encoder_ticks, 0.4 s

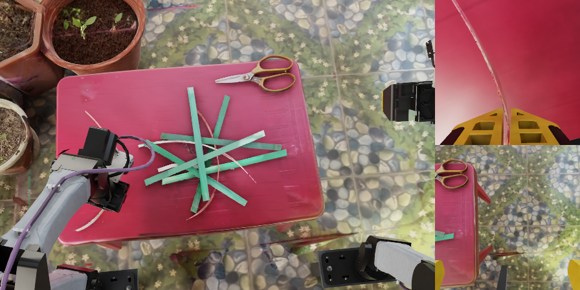R joints -13 76 98 -83 -7 -10, 272 -353 318, 50 0 -86, -1 -100 -1, 93. L joints -16 83 42 -50 0 9, 200 255 31, -1 1 -100, -42 -91 0, 1. Camera 0 27 1013, 30 -3 -95, -9 -100 0
1901,2911,3165,1104,1974,1931,93,1872,2990,2529,1474,2046,2153,1

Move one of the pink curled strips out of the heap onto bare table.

1901,2911,3165,1104,1974,1931,93,1871,2992,2526,1482,2045,2153,0
